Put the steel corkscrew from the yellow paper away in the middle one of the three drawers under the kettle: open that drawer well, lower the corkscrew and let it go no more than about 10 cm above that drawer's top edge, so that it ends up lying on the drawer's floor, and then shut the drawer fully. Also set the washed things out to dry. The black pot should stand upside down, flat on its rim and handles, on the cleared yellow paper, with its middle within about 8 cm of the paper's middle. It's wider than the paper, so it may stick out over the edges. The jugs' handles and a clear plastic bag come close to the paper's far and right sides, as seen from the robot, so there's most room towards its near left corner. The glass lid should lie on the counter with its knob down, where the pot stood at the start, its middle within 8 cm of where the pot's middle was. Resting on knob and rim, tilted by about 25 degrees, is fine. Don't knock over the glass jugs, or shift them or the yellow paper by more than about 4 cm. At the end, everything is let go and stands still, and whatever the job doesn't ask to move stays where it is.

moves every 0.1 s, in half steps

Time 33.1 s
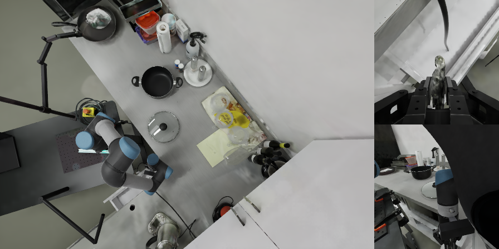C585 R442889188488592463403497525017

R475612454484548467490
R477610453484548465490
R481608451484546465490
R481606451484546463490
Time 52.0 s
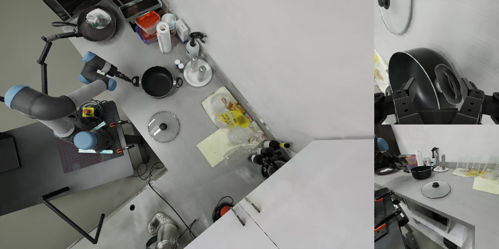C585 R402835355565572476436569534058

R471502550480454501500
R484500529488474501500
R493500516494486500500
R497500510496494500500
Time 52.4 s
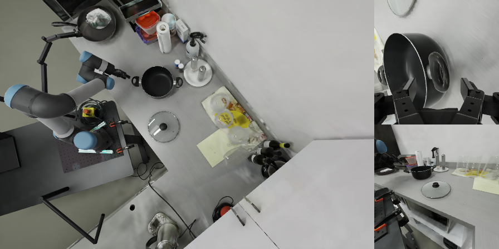C585 R400835360568571481432570519058

R498502506
R500502504
hold
hold
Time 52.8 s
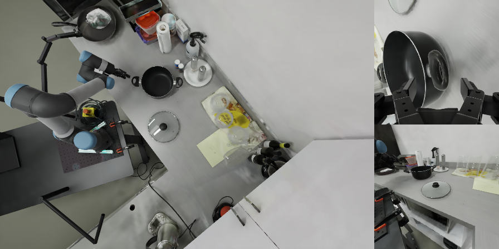C585 R400835361568571481431571518058

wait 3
R516516497
R532534494
R546548491
R553558488
R551556487
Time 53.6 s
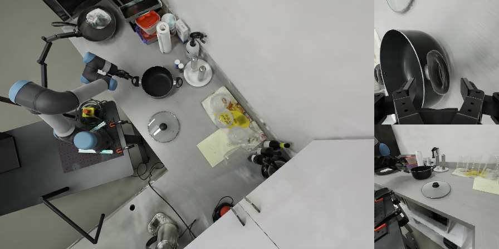C585 R404840360568571481432571518058

R549554487
R543548487
R539542487
R527532490
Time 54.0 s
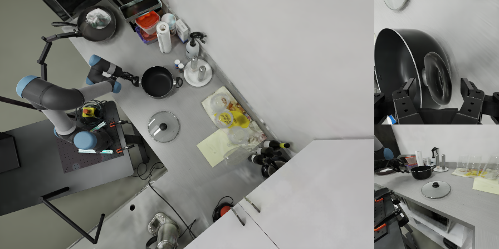C585 R410846359568571481432571518058

R518522493
R510512495500500500460
R506508496500500500460
R502504496500500500460
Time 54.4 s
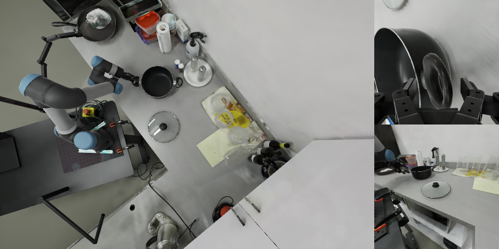C585 R411848358568571481432571518054

R502502496
R500502498500500500460
R500500498500500500466
R500500500500500500470
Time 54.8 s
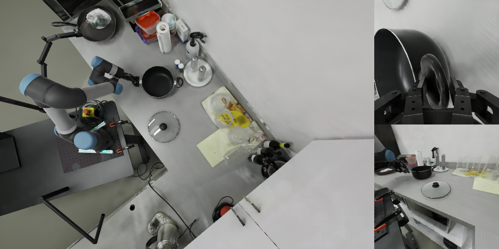C585 R411848358568571482432571518030

R500500500500500500470
R500500500500500500470
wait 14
R502482500
R504462500
R510436501502500504490
R516414501502500506490
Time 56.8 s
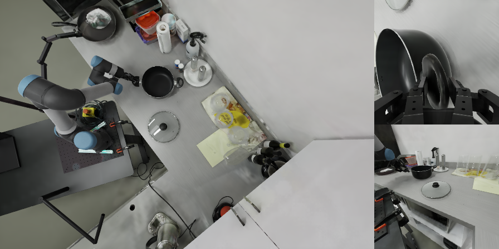C585 R412844358568571481432571518027

R524392502505500512472
R528376504505500516474
R534364504505500520476
R538354503507500522478
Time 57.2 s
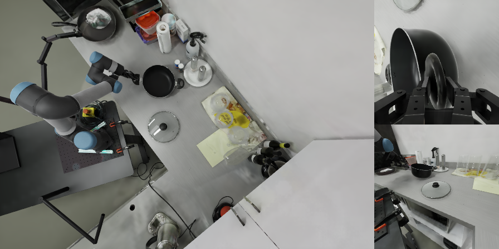C585 R416831358564575482427566519020

R540346501508500526479
R542340501510500529480
R546334501510500535482
R548330501513500539483
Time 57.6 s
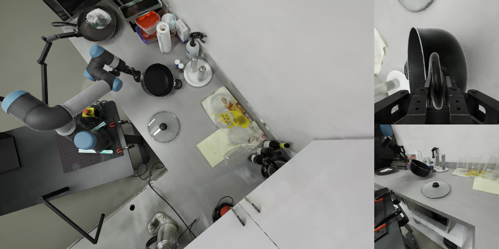C585 R421814358554583485420556521016

R550326501515500545484
R552322501515500549484
R554318498517500551484
R554316498518500553490
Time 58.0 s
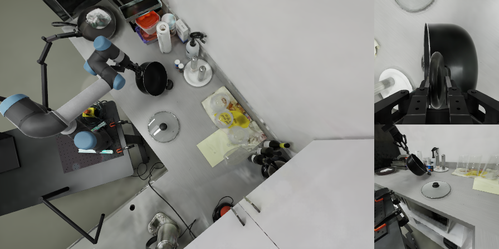C585 R427795358535593489410537524015

R554314498518500553490
R554314498518500553490
R540354497513500539490
R526398498510500527490
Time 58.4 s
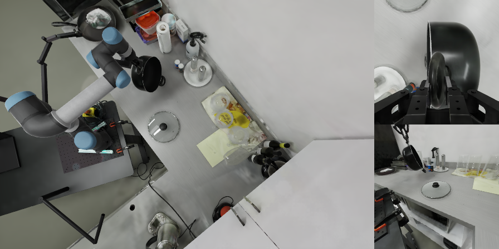C585 R434775358514599495404515525015

R514436497507500514490
R506464500504500506490
R502478500
R500484500
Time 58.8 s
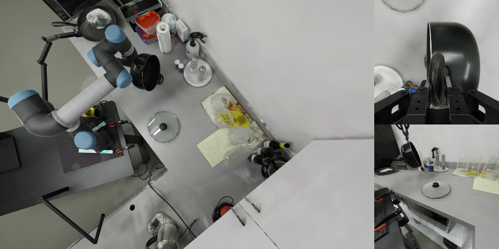C585 R435770358510599497404510525015

R500488500
R500492500
R500496500
hold
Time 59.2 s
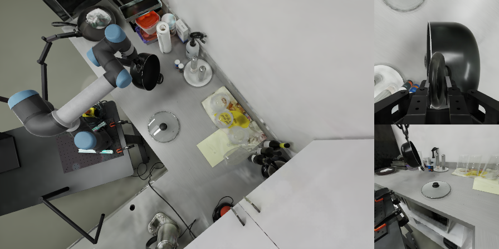C585 R435769358510599498404510526015

hold
hold
hold
hold
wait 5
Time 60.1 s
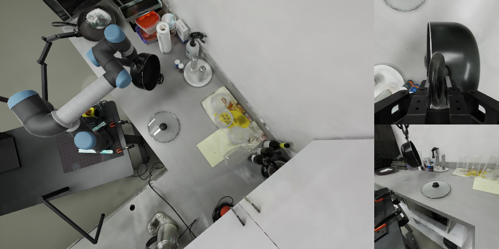C585 R435769358510599498404511526015

hold
R513500487502528500490
R526500472504556498490
R543500455506590496490
R554500442508614493490
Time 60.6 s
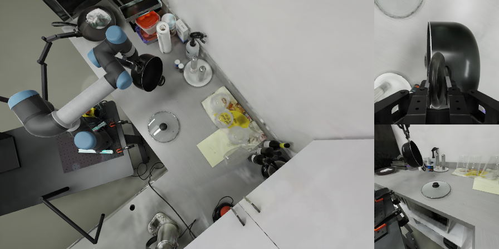C585 R437769355511599497411511544015

R566498432511636489490
R575498423513652487490
R581498417515664485490
R584498412515672485490
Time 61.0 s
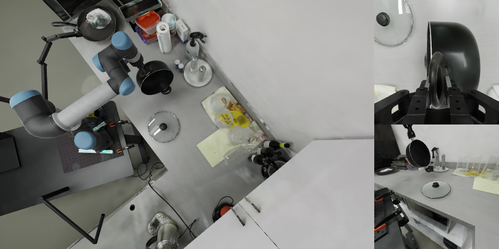C585 R446769347513599495453511587015

R588498408517676485490
R588498408517680483490
R590498406517680483490
R590498406517682481490
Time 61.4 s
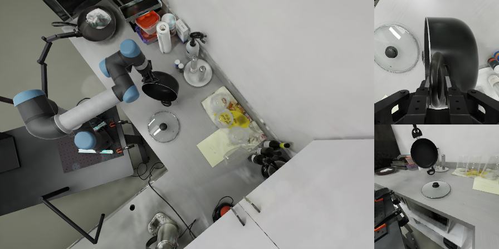C585 R456769336514599491525505597015

R590500406519682479490
R590500406519682477490
R590500408519680477490
R592498408518680475490
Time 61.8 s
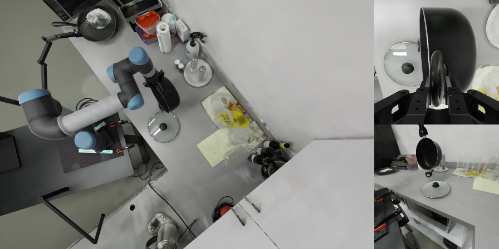C585 R466769325515598487585494552015

R592498408516680475490
R592498408516680473490
R590498408516676473490
R586500410516670473490
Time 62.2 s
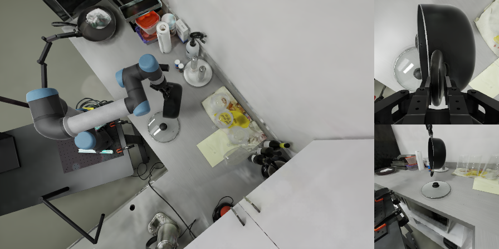C585 R476769315514598483596482480015

R586500412512654473490
R586500412510640475490
R596502407502612476490
R606504401496588476490
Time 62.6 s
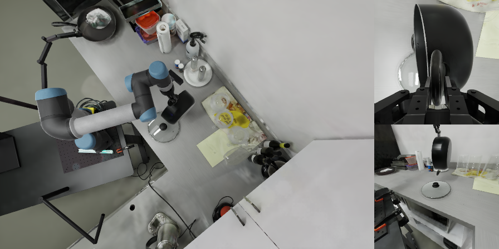C585 R487769304514597479566475429015

R623506390486560477490
R636508381480538477490
R648510372474520478490
R656510367470510478490
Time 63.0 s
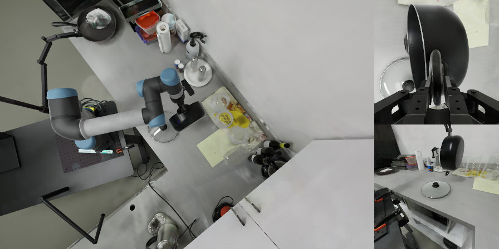C585 R502770291518593469548464420015

R659510363469504480490
R661510363467502480490
R661510361467502480490
R661510361467502480490
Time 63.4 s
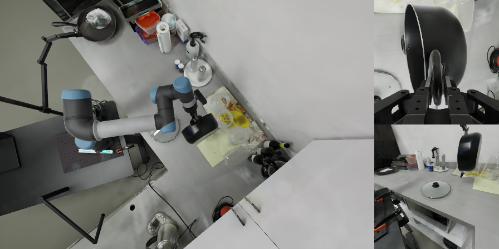C585 R521771275525587457544450425015

R659512361467502480490
R657514363467502480490
R646522370465500480490
R636530377462500478490
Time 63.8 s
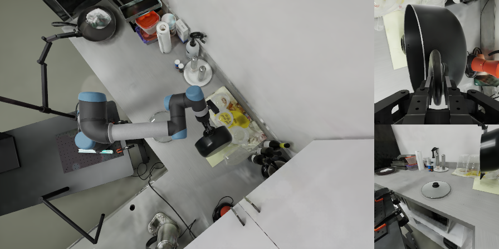C585 R539773260532578446539437433015

R619546390458500477490
R604558401454502475490
R590570412452502473490
R579578419452502473490
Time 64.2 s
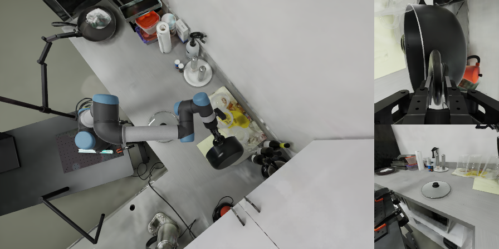C585 R553780248540563433531422446015

R556562438463502480490
R535546458475502486490
R518528473486502493490
R509516483492502497490
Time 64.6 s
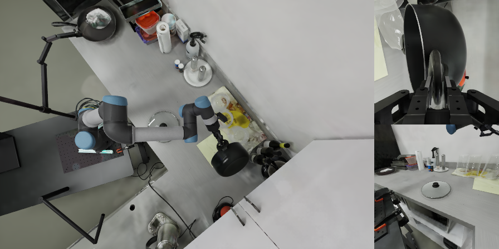C585 R558785243543551426525414456015

R503510488
R501506490
R499504492
R500502494
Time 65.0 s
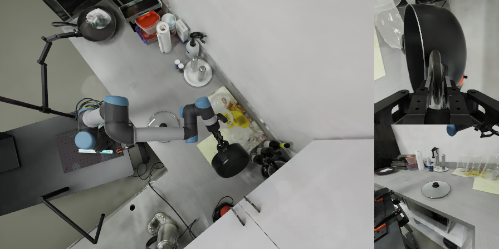C585 R559786242543550425525413457015

hold
hold
hold
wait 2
R494494498500508500490
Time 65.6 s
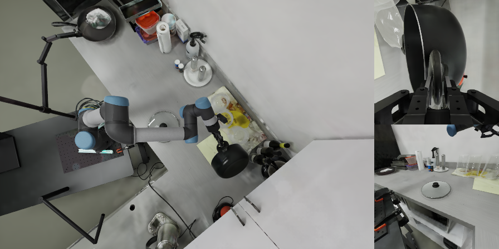C585 R559787241543550425525413457015

R486490493500516500490
R479486487500524500490
R475482486500530500490
R473480484500532498490
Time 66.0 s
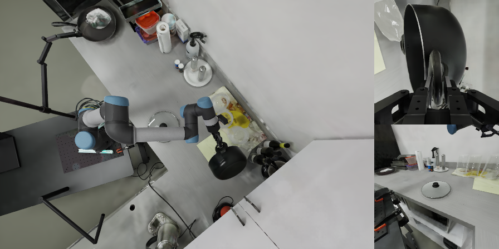C585 R556786240536550421522414455015

R473478484500534498490
R479482489500526498490
R487486493500518498490
R494490498500510498490
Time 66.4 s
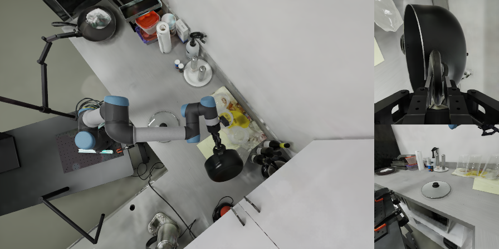C585 R554784238526550418516414452015

R498494502
R500496502
R500496504
R500496504
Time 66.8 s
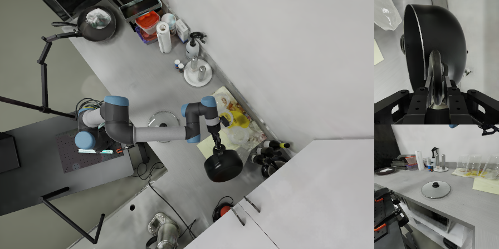C585 R553784237525550417515413452015

R500498504
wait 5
R494516504
R487530511
R479544517
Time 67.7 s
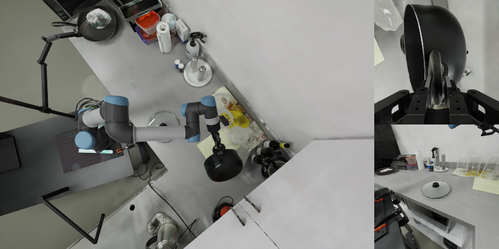C585 R553785239526550417515413452015

R473552522
R471554522
R471552522
R475550522
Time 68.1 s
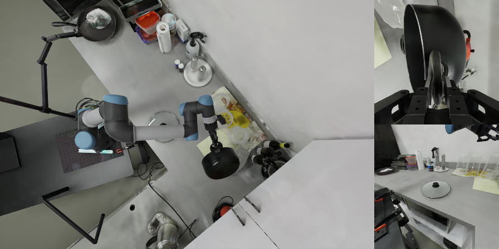C585 R550792241525550417515413452015

R477548522
R480550529
R481552539
R477560552
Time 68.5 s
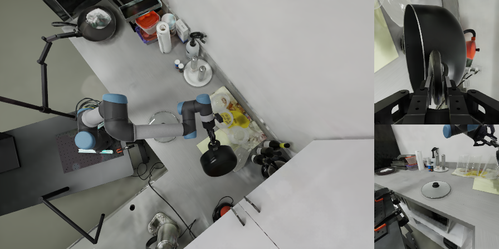C585 R548798245526550417515413452015

R476568564
R475578572
R473588576
R473596576
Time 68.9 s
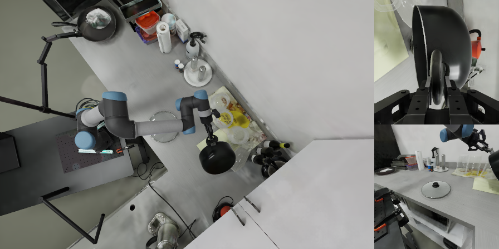C585 R545805253526549417513413452014

R473600574
R473604572
R474608568
R474610566
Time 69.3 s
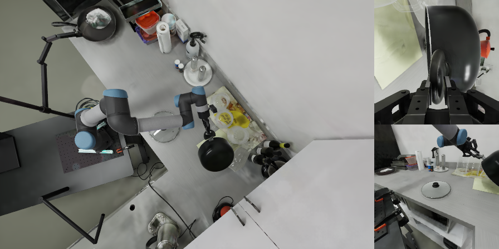C585 R543816262526549417513413452014

R476614562
R476616558
R478620556
R479622549
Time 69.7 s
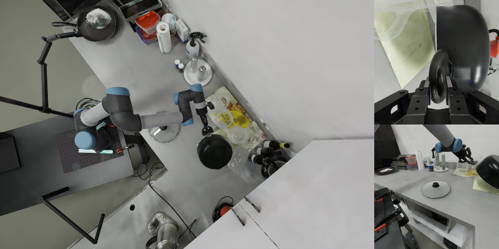C585 R540828269526549417513413453017

R479624547
R481624543
R481626539
R482622533
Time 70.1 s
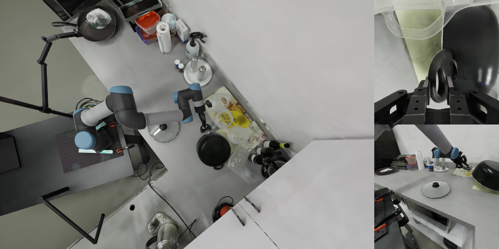C585 R539842274526549417514413453019

R484620529
R488610525
R489602521
R491590517
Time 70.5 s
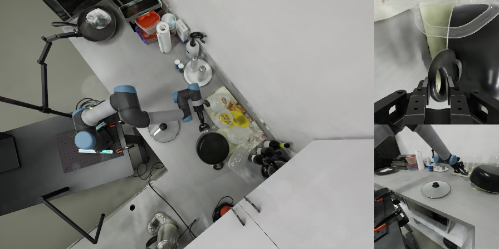C585 R537854278526549417514413453020

R493582513
R493570509
R494562506
R494546504
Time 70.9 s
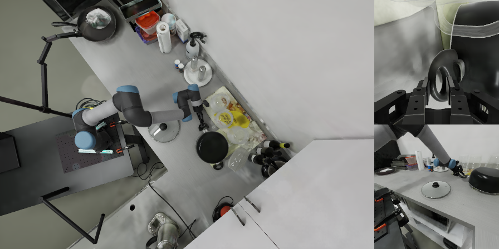C585 R537862279526549417514413453021

R496534502
R496524500
R496516500
R496512500
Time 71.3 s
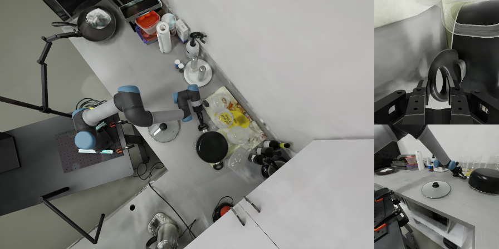C585 R537864279526549417514413453021

R498510500
R498510500
R498508500
R498506500
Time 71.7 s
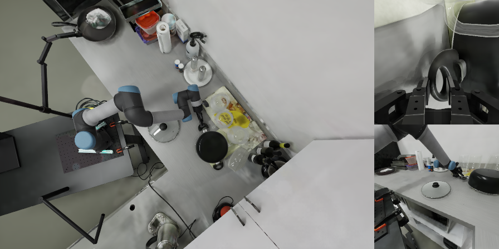C585 R536865279526550417514413452021

hold
hold
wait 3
R500496500
R500494500
